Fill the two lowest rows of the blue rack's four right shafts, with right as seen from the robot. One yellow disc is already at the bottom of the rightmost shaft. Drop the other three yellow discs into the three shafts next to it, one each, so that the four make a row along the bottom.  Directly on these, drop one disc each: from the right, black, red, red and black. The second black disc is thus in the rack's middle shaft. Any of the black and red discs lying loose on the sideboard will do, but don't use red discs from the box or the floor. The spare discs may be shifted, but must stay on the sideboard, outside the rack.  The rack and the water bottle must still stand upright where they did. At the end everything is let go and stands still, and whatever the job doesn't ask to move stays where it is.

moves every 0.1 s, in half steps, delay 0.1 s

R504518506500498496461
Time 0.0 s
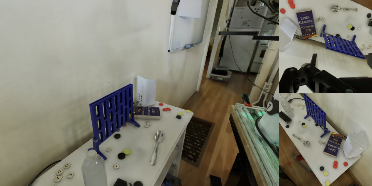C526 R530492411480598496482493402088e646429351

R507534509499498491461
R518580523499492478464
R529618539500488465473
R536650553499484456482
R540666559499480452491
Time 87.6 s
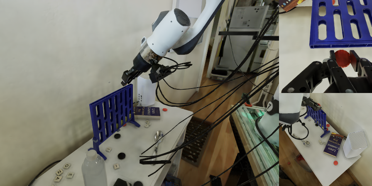C526 R482562404445575537445500417031e596437382

hold
R497510501
R495518502
R495524502
R493526501
R492528499
R490526498
R488522497
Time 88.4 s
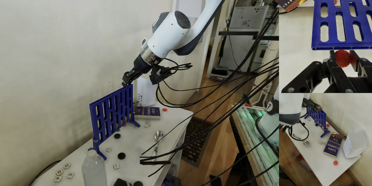C526 R483563405445575538444501417031e596437382

R488518497
R486516496
R486514498
R486514498
R487512499
R489510500
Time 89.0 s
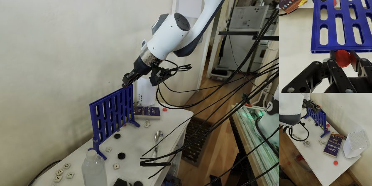C526 R482565405445575537444501417031e595438383

R494508499
R496508498
R501506498
hold
hold
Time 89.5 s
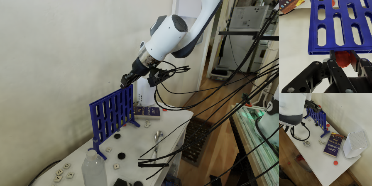C526 R481566405445575536444499417031e594439385

hold
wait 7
R503498499501500498517
R503498499501500498517
R503498499501500498517
R502498501501500498511
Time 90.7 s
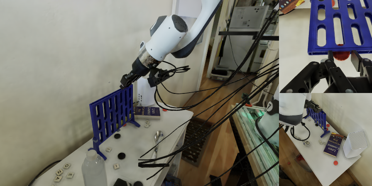C526 R481566405445575536445500417042e594439385

R503496503
R501496503
R501496503
R501496503
R501496503
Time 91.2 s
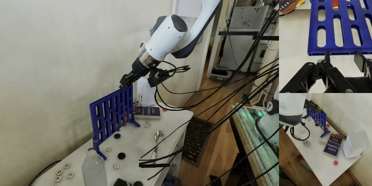C526 R481566405446576536445500417048e594439385

R501496503
R501496503
R502496501
R500494500
R501494498
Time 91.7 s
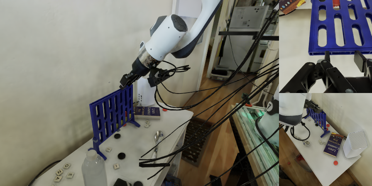C526 R481566405446576537445501417048e594439385

R505492498497502501500
R510492498496504500500
R527486498490514498500
R542478498484522497500
R566478504475534493500
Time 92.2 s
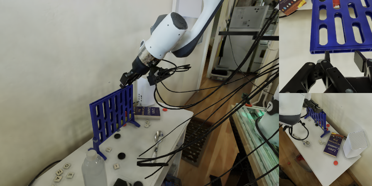C526 R482565405448577537441499420048e595438383

R585482510468544493500
R601504524460552492500
R611526530454556491500
R621554539447560492500
R623574544443564495500
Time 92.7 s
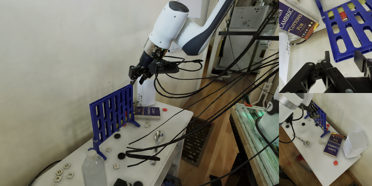C526 R497565409463587532418486444048e601433378

R625584543441566501500
R623584538441568505500
R616580528441570510500
R609576520442572512500
R596570519443574517500
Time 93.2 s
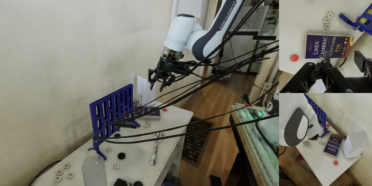C526 R522578420475596515403475494048e608434384

R586564522444574519500
R568566529442574523500e601564626
R550568536439574526500e618586635
R523574549435570529500
R500580561434566533500
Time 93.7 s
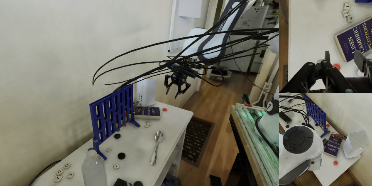C526 R544590429472596498416476549048e623441400

R477588575432558536500
R464594585431554540500
R454602593435550546500
R451608599438550549500
R452604591446546549500
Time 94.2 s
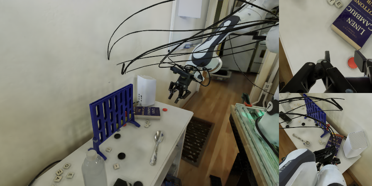C526 R549605443453586480444489582048e645465420

R454596582454542548500
R455572564466530540500
R459550550475522533500
R464526533483514523500
R470508520489508515500
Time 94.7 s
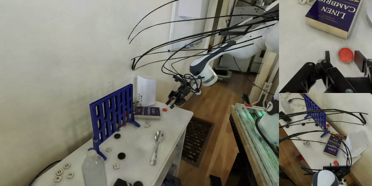C526 R546621455432569475464499593048e661496426

R473494512493504512500
R477488508494500508500
R480486507494500508500
R481488505494500508500
R484492506495502507500
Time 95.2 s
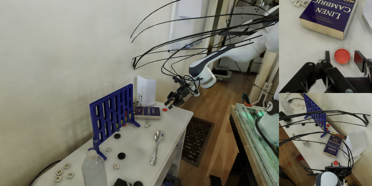C526 R544622456430567475466499594048e662502426

R489496504498502506500
R495500502
hold
hold
hold
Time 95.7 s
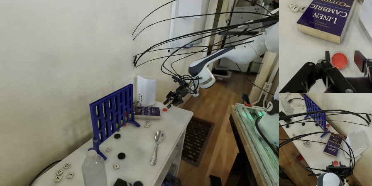C526 R543621457427564475467500595048e663504426

R499506497
R495514496
R492526494
R490536493
R492540494
R494542498
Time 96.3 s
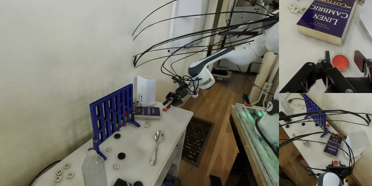C526 R541622456426563474467500595048e663506426

R498538499
R502536501502498494500
R504530502502498494500
R504524500503498493500
R504520500503498493500
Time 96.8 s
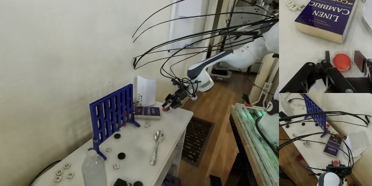C526 R540626456426562474468501595048e662510426

R503518497503498493500
R505518498503498493500
R505518498503498493500
R504516500502498494500
R504510502
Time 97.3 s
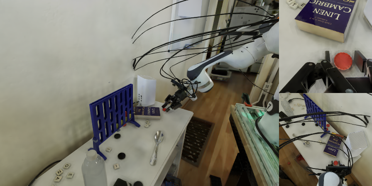C526 R540627456427563474467501594048e662510427

R503506503
R506506502
R506506502
R506506502
R506506502
R506506502
R506506502
R506506502
R506506502
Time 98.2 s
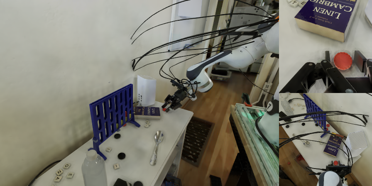C526 R540627456427564473466500594048e661510427

R504506502
R504506502
R504506502501502498460
R504506500501502498460
R505506498499502497460
R506502496498502499463
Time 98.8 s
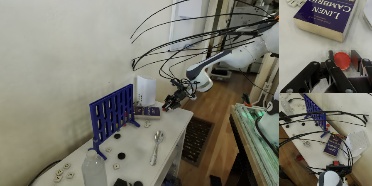C526 R540627456428564474466500594034e660509427

R506502496498502499468
R506500496498502499468
R506496496498502499468
R508492497
R508484491501500498490
R506478485502498496490
R502442455510486487490e479404504
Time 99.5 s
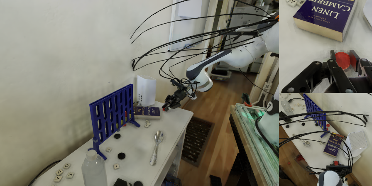C526 R541627457428565475466499594031e660507428

R495408426517474481490e456350501
R489372393526464474490
R492348372533458468490
R494340356540454467490
R505344346546452468490
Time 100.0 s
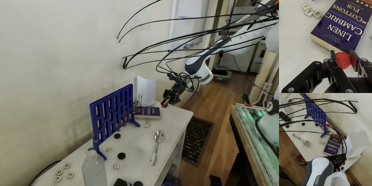C526 R536613446438574475451489587031e651487427

R506358348553446468490
R507372353558440466490
R498394373561436465490
R489410393562434466490
R477424416564432468490
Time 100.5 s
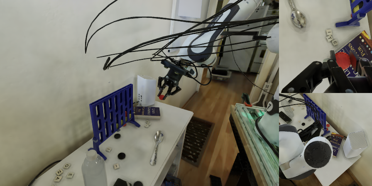C526 R527588422456588483422473557031e630452412

R470432433563430470490
R465440446562428472490
R462446451561428474490
R453448458560426476490e436454360
R446446464561426480490e451468381
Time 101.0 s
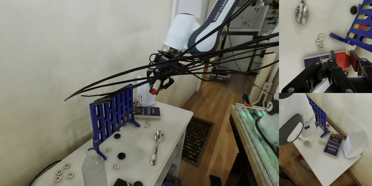C526 R514575408469595502405469504031e611434386

R438444467559424484490
R433442469558424486490
R427450473555426489490
R419458476553428492490
R413480485548432494490
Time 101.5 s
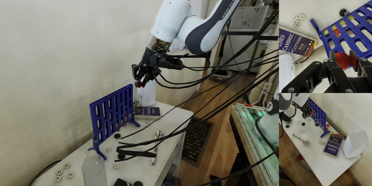C526 R497561398465591523417481448031e604431371

R408500491544434499490
R419528500531448498490
R431550508519462497490
R453558513509478495490
R469556511502486494490
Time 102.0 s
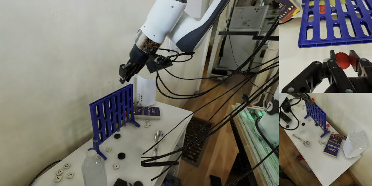C526 R481556395453582531443498418031e599433375

R485548509501494494490
R497538507
R503530508
R506526507
R508526508
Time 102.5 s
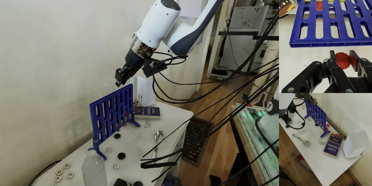C526 R477560395451582529447499415031e595437381

R509528508
R508526506
R506518502
R502508501
hold
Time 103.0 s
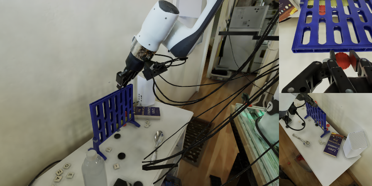C526 R478563396454583530446500416031e594438383

R499496502
R501496503
hold
hold
hold
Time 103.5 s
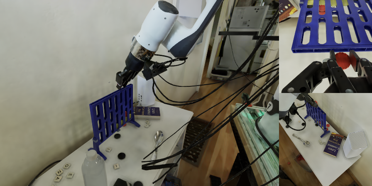C526 R478563397454583530446500416031e594438384

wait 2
R501506498
R500512500
R500516500
R498520499
R496518500
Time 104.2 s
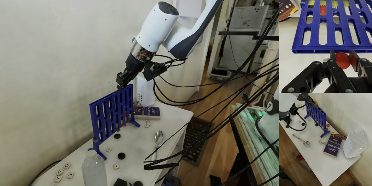C526 R478564397454583530447501415031e594439385

R493514501
R493510501
R495506502
R496506500
R497506501
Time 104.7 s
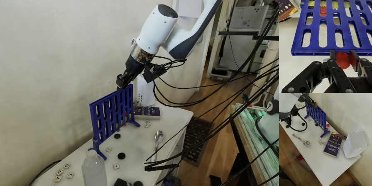C526 R478566397454584530448501415031e594440386

R497506501
R498506499
R498506499
R498506499
R501506498
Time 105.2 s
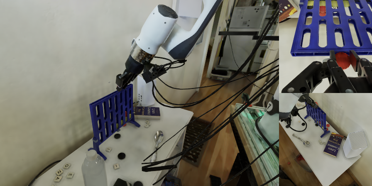C526 R478566397453583530446500416031e593440386

R501506498
R501504498
hold
hold
hold
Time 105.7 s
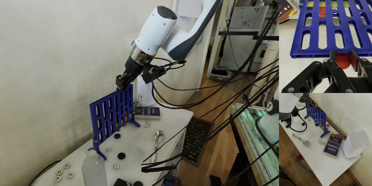C526 R478567397454584530446500416031e593440387

hold
hold
hold
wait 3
R502498501500500500517
R502498501500500500517
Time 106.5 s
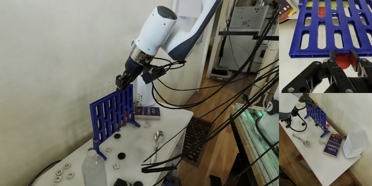C526 R478567397454584530446500416031e593440387

R502498501500500500517
R502498501500500500511
hold
hold
hold
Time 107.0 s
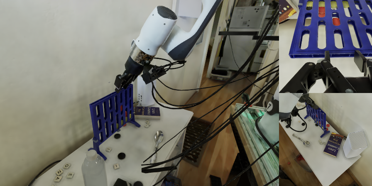C526 R478567397454584530446500416048e593440387

hold
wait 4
R502496501
R502494501
R505490493500504500500
R511488485498506499500
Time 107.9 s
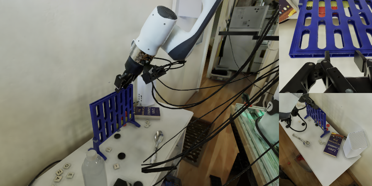C526 R478566397454584530446500416048e593440386

R528488451488526497500
R544492417481542494500
R549520401471558487500
R549548401464568482500
R536578411461574483500
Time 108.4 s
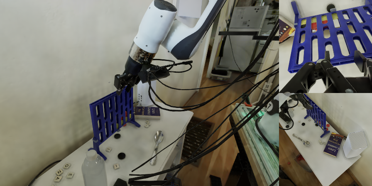C526 R482567386463589527430492429048e593439382

R521600420460578487500
R504614419462582492500
R487622418463586495500
R477624421459584495500e404588542
R474624424453582497500e409594544
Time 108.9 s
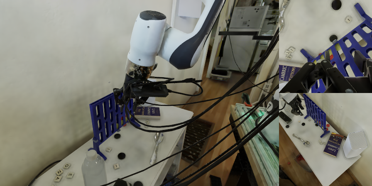C526 R487582372479595521405485474048e585444384

R478620434442572497500
R481616442430562501500
R486610452420552505500
R488606462414546509500
R487598468409542513500
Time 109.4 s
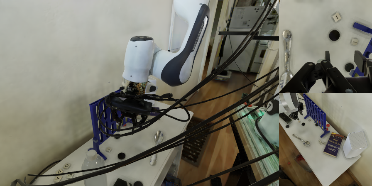C526 R486600363484599495403485520048e577459396

R483588469407538519500
R474574469409538524500e575722665
R464560472411540529500e602744648
R455548478422540530500
R447538482433540530500
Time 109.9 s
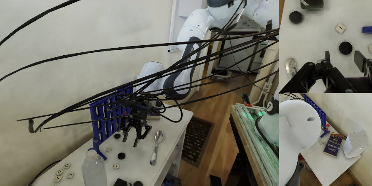C526 R489615363470584455413495548048e586486421

R444528485450534526500
R444522485463530521500
R450510485475520513500
R458500486483512508500
R465492489491506507500
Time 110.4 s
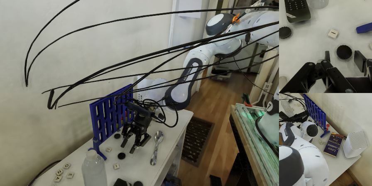C526 R485622362453568443422500563048e598512430

R473488493493504506500
R478490495494504504500
R481492494494504504500
R485496494496502505500
R492498494
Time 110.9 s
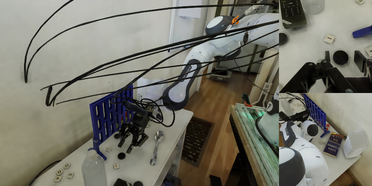C526 R482621361452566442424500565048e598514430

R495500496
hold
hold
hold
hold
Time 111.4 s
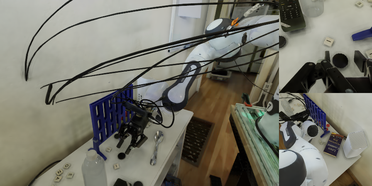C526 R481621361450564442424500565048e598517430

hold
R501506498
R499514497
R496526494
R493536491
R493540491
R496540489
R499538493
